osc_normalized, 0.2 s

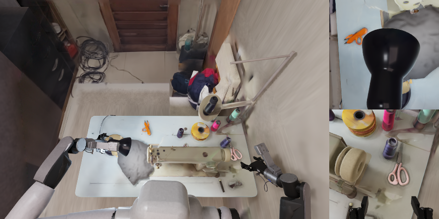R 261 -439 233, 54 17 -83, 35 -94 3, 70. L 368 335 210, 33 -22 -92, -93 7 -36, 70. Camera 38 15 1215, 48 -1 -88, 0 -100 1

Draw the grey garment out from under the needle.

[0.000, 0.000, 0.000, 0.000, 0.000, 0.000, -1.00, -0.043, 0.071, -0.129, -0.123, -0.069, 0.177, -0.99]
